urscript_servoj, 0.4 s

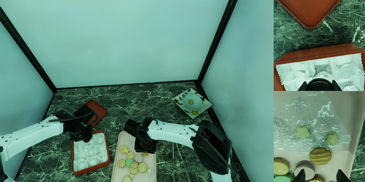R joints 57 115 82 -57 0 64, 213 -97 49, -1 0 -100, -16 -99 0, 47. L joints -36 101 72 -54 -8 -43, 290 215 89, 18 3 -98, 12 -99 -1, 37. Camera -50 -66 813, 67 -1 -74, -5 -100 -3
servoj([0.9971, 2.0124, 1.4375, -1.0005, 0.0044, 1.1149]) # right
rq_move(129) # right
servoj([-0.6361, 1.7579, 1.2587, -0.9460, -0.1417, -0.7423]) # left
rq_move(155) # left

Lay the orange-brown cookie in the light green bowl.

servoj([0.9972, 2.0375, 1.4108, -0.9499, 0.0040, 1.1821]) # right
rq_move(131) # right
servoj([-0.6196, 1.8312, 1.2022, -0.8309, -0.1177, -0.7281]) # left
rq_move(255) # left
